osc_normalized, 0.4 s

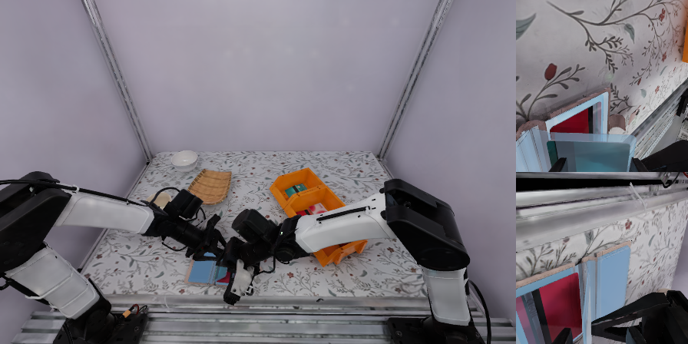R 146 114 64, 5 71 -71, 4 70 71, 37. L 189 129 50, -6 -71 -70, -3 -70 71, 43. Camera -169 8 666, 77 2 -64, 2 -100 -1

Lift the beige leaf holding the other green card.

[0.001, 0.000, 0.002, -0.002, -0.001, 0.000, 0.58, 0.000, 0.000, 0.000, 0.000, 0.000, 0.000, 0.18]
